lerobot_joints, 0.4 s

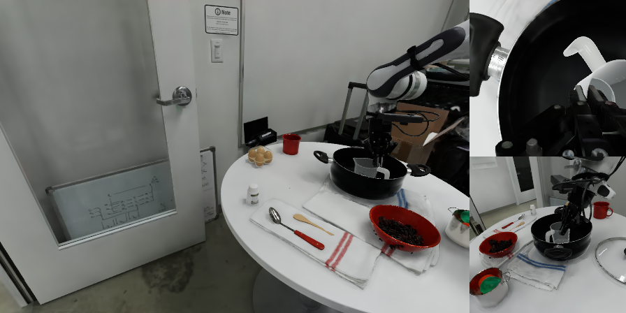R joints -18 61 0 -70 11 106 12, 611 -146 99, -35 32 -88, 58 81 6, 5. Camera 329 714 500, 72 -53 -46, -59 -81 1
{"j1.pos": -17.7, "j2.pos": 60.8, "j3.pos": -0.2, "j4.pos": -70.4, "j5.pos": 11.2, "j6.pos": 106.2, "j7.pos": 12.2, "grip.pos": 6}

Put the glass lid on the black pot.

{"j1.pos": -17.9, "j2.pos": 63.5, "j3.pos": -0.3, "j4.pos": -67.4, "j5.pos": 11.8, "j6.pos": 105.2, "j7.pos": 10.7, "grip.pos": 29}
